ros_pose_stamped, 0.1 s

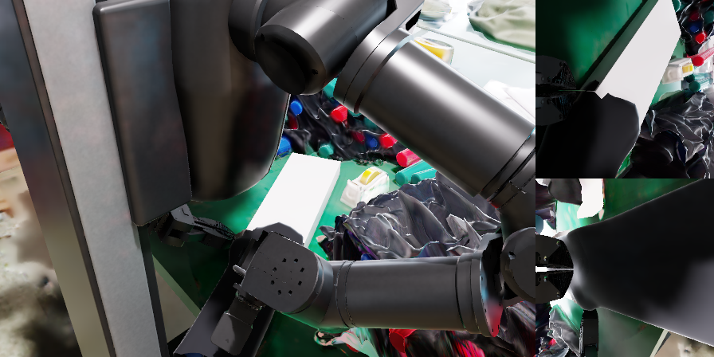R 65 -71 65, 49 55 -68, -42 83 37, 0. L 102 56 20, 75 -35 -55, -41 -91 3, 2. Camera -402 -561 716, 57 59 -57, 72 -70 0
right_pose: {position: {x: 0.0648, y: -0.0714, z: 0.0652}, orientation: {x: -0.145, y: 0.904, z: 0.254, w: 0.311}}
right_gripper: {position: 0.0000}
left_pose: {position: {x: 0.1022, y: 0.0565, z: 0.0196}, orientation: {x: 0.863, y: -0.176, z: 0.460, w: 0.112}}
left_gripper: {position: 0.0016}

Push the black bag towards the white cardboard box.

right_pose: {position: {x: 0.0513, y: -0.0786, z: 0.0662}, orientation: {x: -0.143, y: 0.904, z: 0.255, w: 0.311}}
left_pose: {position: {x: 0.1024, y: 0.0565, z: 0.0197}, orientation: {x: 0.863, y: -0.176, z: 0.459, w: 0.112}}
left_gripper: {position: 0.0000}
